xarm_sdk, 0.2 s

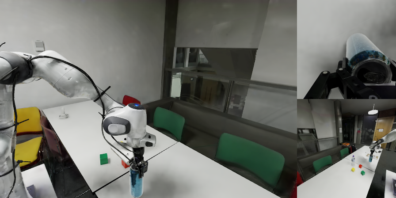R 460 -305 186, 0 0 -100, 0 100 0, 66. Camera 94 -772 751, 64 70 -31, 74 -67 3
arm.set_servo_cartesian([459.7, -304.6, 185.8, 179.8, 0.1, -179.9])
arm.set_gripper_position(637)

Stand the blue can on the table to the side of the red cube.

arm.set_servo_cartesian([465.6, -300.4, 194.1, 179.7, 0.2, -179.8])
arm.set_gripper_position(634)
